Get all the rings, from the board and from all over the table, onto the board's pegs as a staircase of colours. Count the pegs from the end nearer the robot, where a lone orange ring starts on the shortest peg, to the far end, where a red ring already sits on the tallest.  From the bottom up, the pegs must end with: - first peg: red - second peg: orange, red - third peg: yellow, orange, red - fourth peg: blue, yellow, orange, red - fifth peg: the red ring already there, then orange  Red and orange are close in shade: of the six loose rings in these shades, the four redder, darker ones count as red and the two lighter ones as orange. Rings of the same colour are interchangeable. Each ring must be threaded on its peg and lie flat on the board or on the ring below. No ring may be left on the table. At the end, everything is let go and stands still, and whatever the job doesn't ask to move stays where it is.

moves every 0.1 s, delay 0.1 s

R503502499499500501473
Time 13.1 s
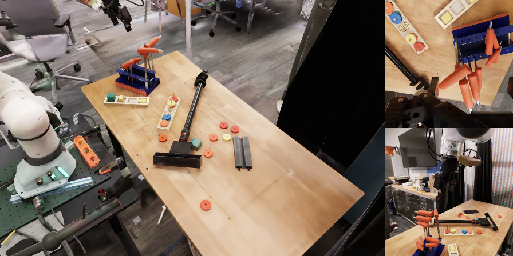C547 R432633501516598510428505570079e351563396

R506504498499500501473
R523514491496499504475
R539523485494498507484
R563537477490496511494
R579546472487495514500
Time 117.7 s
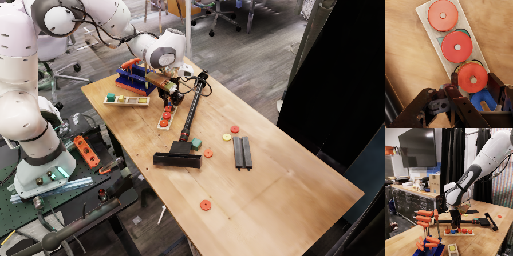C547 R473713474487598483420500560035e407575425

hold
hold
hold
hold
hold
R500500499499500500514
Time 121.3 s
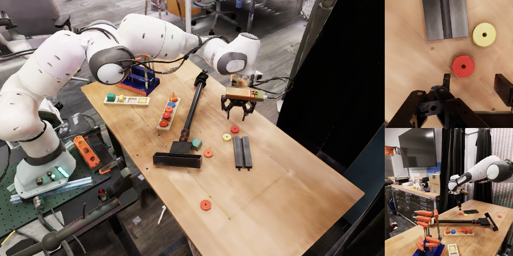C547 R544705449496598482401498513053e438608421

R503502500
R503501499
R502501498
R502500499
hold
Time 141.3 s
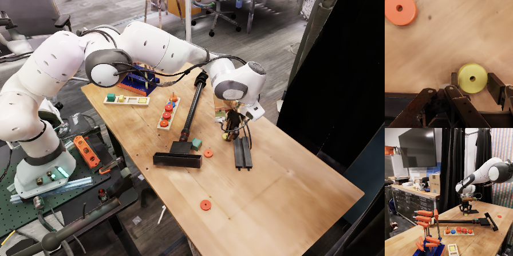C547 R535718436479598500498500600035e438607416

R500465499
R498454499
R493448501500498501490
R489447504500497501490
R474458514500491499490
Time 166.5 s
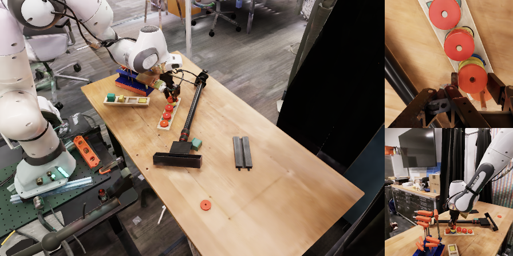C547 R476706483515599502422511561035e397570422

R498502503495499509490
R497503503494499511490
R497503503494499513490
R497504504493499515490
R497505504493499515490
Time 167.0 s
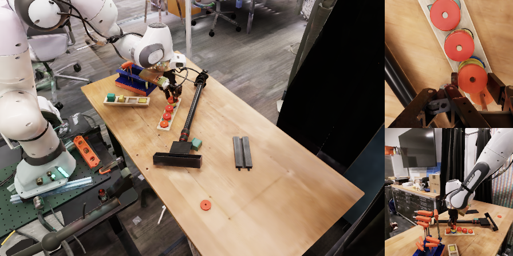C547 R476707482507600494421510561035e400571424

R497507505493499515490
R497509506494499515490
R496508507495499514490
R496507507497498512490
R496504508499498510490
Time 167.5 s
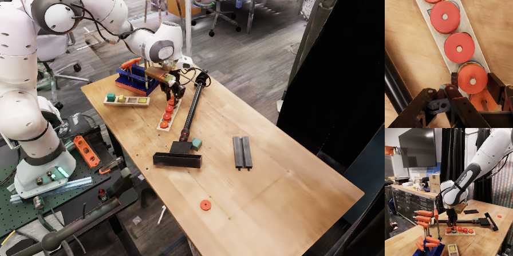C547 R477710481495598483421506561035e406575427

R495501508500498508490
R494500508501499506490
R494500507502499505490
R493499507502499505490
R493499507502499505490
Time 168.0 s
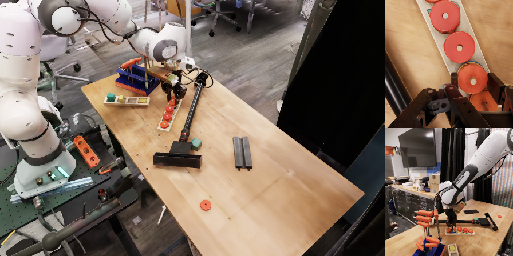C547 R477710481492598481421505561035e408577429

R494500506501499505490
R496500504501499503490
R498499502
hold
hold
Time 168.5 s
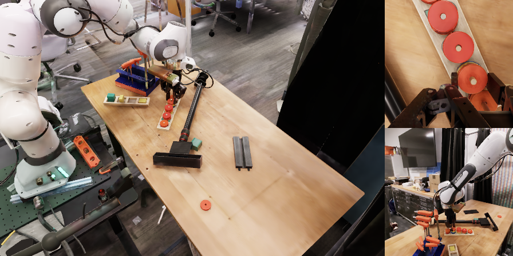C547 R475710483488598483420501560035e409578429

hold
R500499498
R500499498
R500499498
R500499498
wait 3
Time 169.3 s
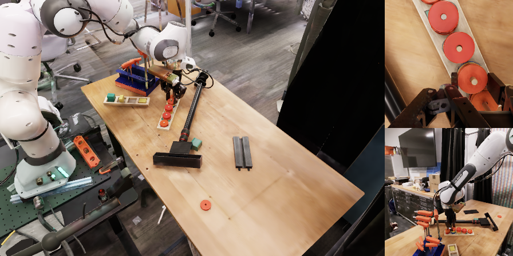C547 R476710483488598483420500560035e409578429

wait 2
R500499499500500500514
R500499499500500500509
R500497499500500500509
R500495499
R499484500
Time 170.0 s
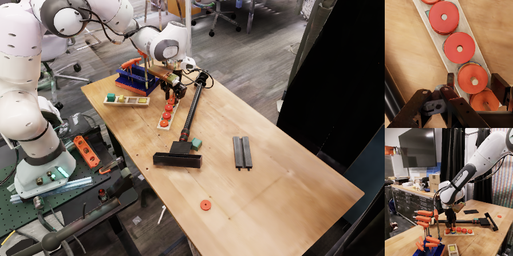C547 R476710483488598483420500560044e408578429

R499474500
R501463495500500500508
R503457490500500500508
R509462471500500500506
R514470454
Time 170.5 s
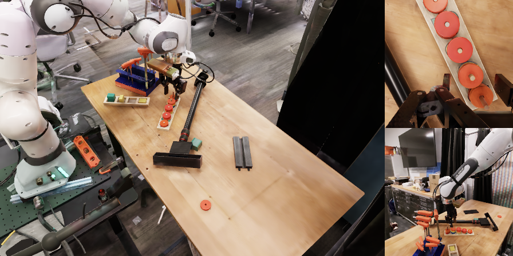C547 R476701481488598482420501560053e405574426

R519484434
R522494419
R522499412
R523501411
R524501413
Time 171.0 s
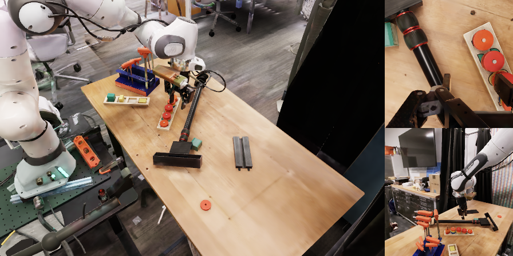C547 R484695454486597482420500560053e401570418

R525500415502499497500
R526500416501499497500
R526500416501499497500
R528500415500498497500
R529501415500498497500
